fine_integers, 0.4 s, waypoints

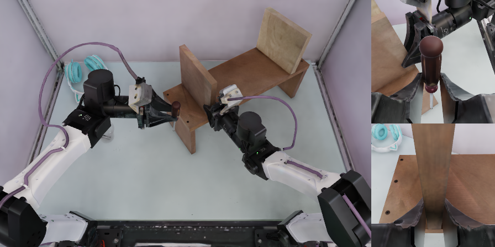R 355 -69 228, 85 53 -2, 53 -85 1, 19. L 264 35 319, 5 -99 -10, -98 -3 -19, 22. Camera -174 -18 949, 54 2 -84, 1 -100 -2
35479,-6888,22814,-19225,-5622,-18908,1925,26426,3489,31863,12218,-14087,13219,2181

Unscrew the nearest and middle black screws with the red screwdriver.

35473,-6873,22815,-19254,-5621,-18904,0,27416,1234,33857,10301,-14592,14092,0
